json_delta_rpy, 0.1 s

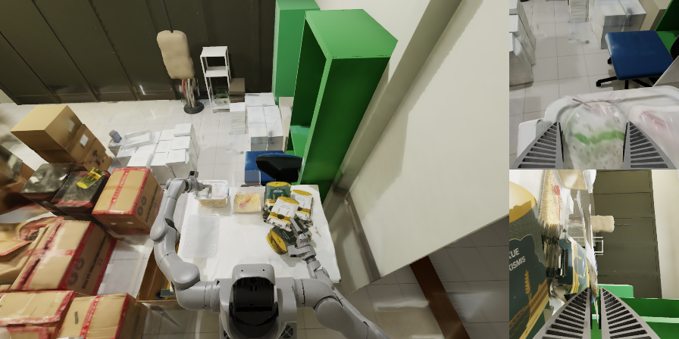R 443 -226 179, 96 28 -9, 8 2 100, 11. L 746 359 148, 55 -16 -82, -17 -98 7, 85. Camera -113 -15 1388, 63 0 -78, -2 -100 -2

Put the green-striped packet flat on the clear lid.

{"right": {"position": {"x": -5.5, "y": 15.6, "z": -0.4}, "rotation": {"roll": -0.1, "pitch": 0.0, "yaw": 0.3}, "grip": 0.08}, "left": {"position": {"x": 0.1, "y": -0.9, "z": -0.8}, "grip": 0.78}}
